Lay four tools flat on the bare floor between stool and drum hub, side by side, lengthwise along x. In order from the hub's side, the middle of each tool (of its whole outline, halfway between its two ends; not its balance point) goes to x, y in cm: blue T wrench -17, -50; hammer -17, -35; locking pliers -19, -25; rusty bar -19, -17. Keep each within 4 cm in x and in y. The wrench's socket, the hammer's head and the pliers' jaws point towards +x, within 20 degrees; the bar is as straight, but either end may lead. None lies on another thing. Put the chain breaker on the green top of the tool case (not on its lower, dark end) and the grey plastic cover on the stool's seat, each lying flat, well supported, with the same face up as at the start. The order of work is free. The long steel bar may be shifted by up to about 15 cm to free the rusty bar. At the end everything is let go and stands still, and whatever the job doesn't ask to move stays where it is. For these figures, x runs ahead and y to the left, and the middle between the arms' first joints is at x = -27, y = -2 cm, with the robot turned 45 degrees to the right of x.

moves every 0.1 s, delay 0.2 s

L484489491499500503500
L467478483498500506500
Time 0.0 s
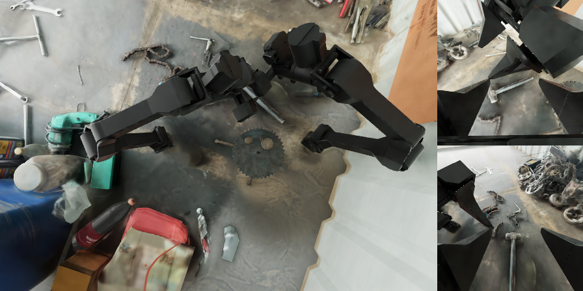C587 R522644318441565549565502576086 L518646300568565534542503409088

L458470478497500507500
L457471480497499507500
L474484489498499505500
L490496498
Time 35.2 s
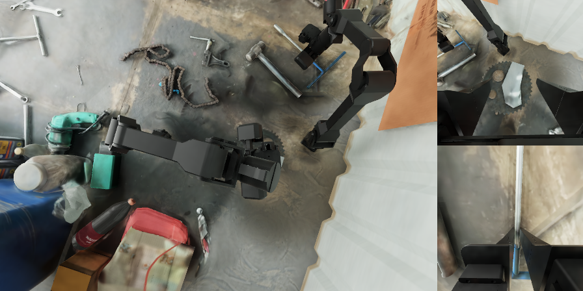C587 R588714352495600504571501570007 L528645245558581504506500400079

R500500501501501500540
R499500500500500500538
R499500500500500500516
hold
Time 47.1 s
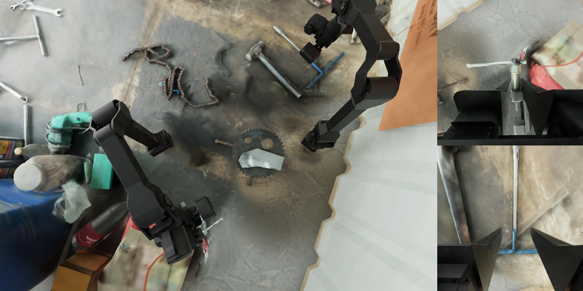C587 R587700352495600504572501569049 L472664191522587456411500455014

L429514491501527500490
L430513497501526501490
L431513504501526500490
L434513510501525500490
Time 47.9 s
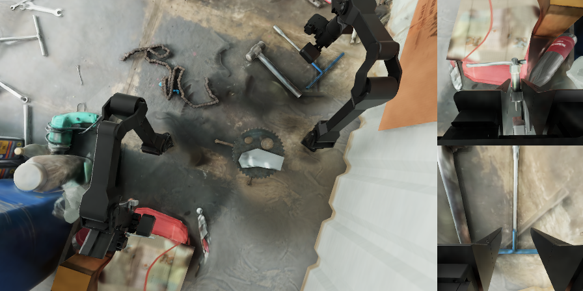C587 R587700352495600504572501569049 L417675189488588454403500526014

L455511529501521499490
L460510530501520499490
L465511531501519499490
L469510531501517500490
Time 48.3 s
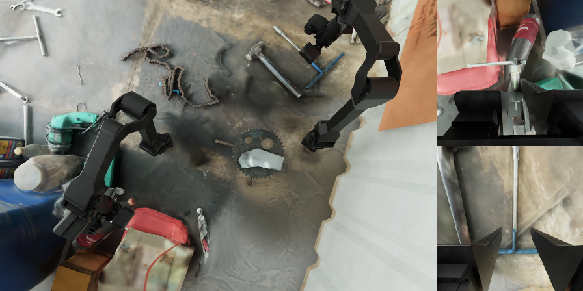C587 R587700352495600504572501569049 L397679200475589462416500554014

L473510531501516500490
L477509530500515500490
L481508528500514499490
L484507525500513499490
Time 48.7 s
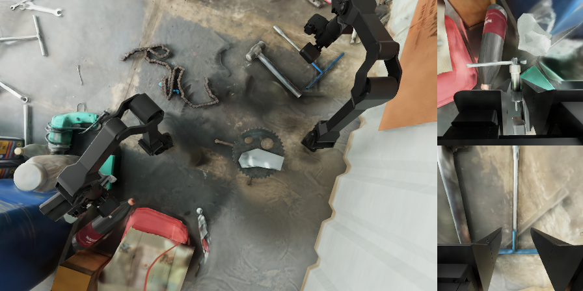C587 R587700352495600504572501569049 L385683213467589469431500573014

L487506523501511499490
L489505520501509500490
L492505517500508500490
L494504514500506500490
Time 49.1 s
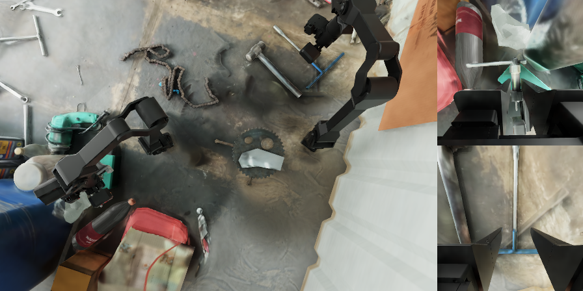C587 R587700352495600504572501569049 L379685222463590476445500583014

L496502510500504500490
L498502506
L500501502
hold
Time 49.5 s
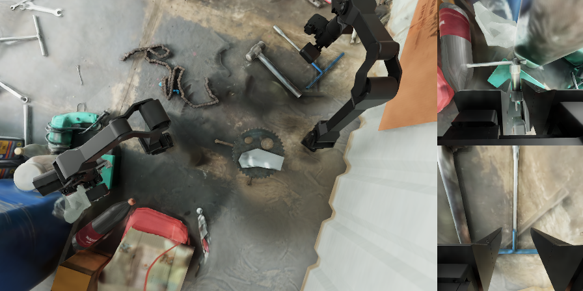C587 R587700352495600504572501569049 L377686227461589479451500587014

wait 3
L496505499
L493510496
L492512495
L492512495500501499490
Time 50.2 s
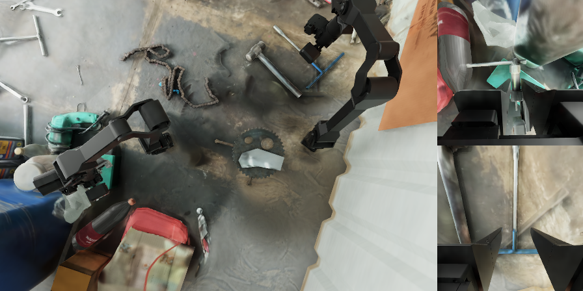C587 R587700352495600504572501569049 L376687227461589479451499587014

L493511496
L495512497
L496512498
L498510499
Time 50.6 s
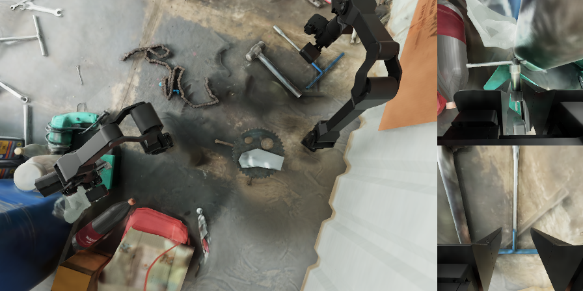C587 R587700352495600504572501569049 L373692226461590479452500588014

L499507499
L500504500500500500527
L500502500500500500527
L500500500500500500524
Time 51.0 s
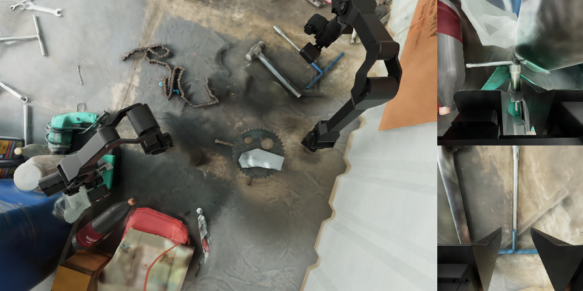C587 R587700352495600504572501569049 L372696225461590479452500588015

hold
hold
hold
hold
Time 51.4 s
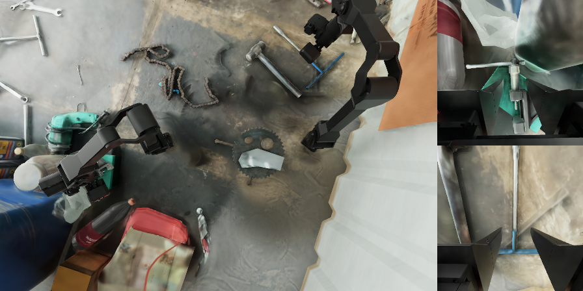C587 R587700352495600504572501569049 L372696225461589479452500588040

hold
L503485502
L506470503
L509466505
L512470507
L513473508
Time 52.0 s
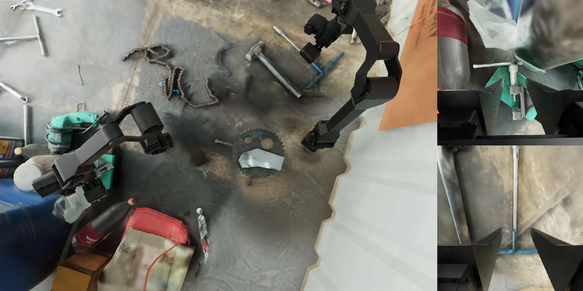C587 R587700352495600504572501569049 L374688226461590479452500588040

L513472508
L508483504
L503494501
hold
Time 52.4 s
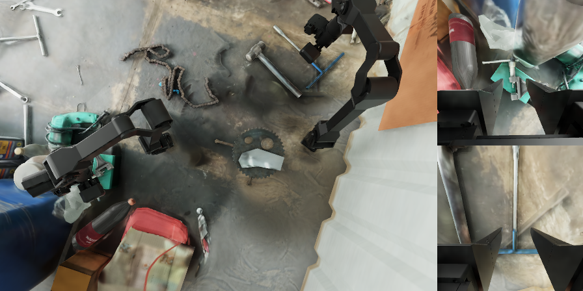C587 R587700352495600504572501569049 L378678228461590479452500588040

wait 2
R508502510502506500500
R533504534506521502500
R568506560512538504500
R599509569516550506500
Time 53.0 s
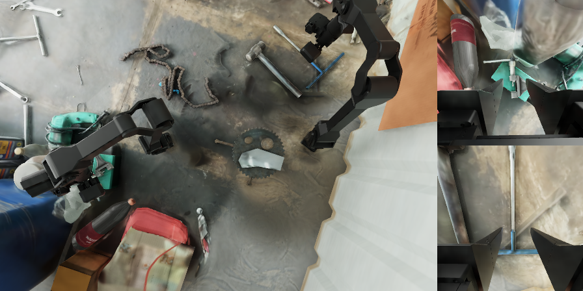C587 R590700355495600506576500565049 L379677229461590479452500588040

R615510560518552506500
R609510541516545505500
R575506522511529503500
R531503508505511502500
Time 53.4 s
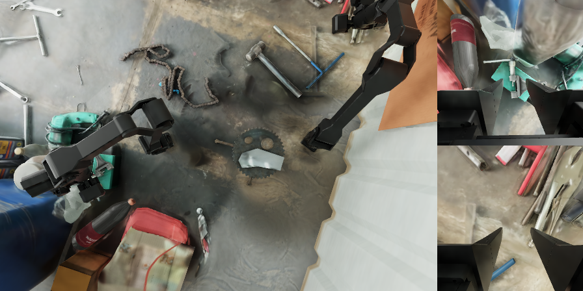C587 R629705378501596529600498503049 L379677229461590479452500588040

R504501502
hold
hold
hold
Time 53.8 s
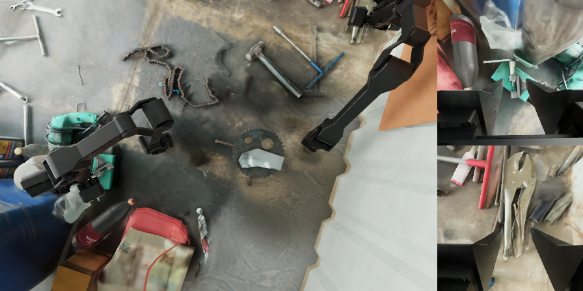C587 R642707382505593535599501485049 L379677229461590479452500588040

hold
R500501501
R501504500500501500500
R500505500500502500500
R500505500
R499504500
R499504499499501500500
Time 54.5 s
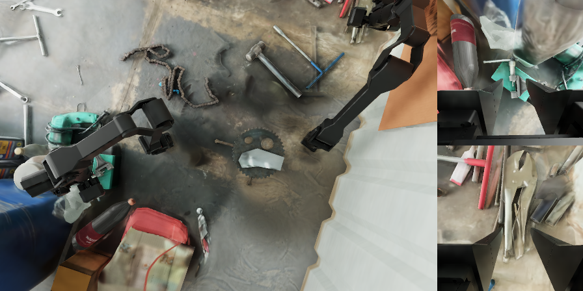C587 R642708382505593536599501485049 L379677229461590479452500588040

R500505499
R500505500500502500500
R500506500
R500504499
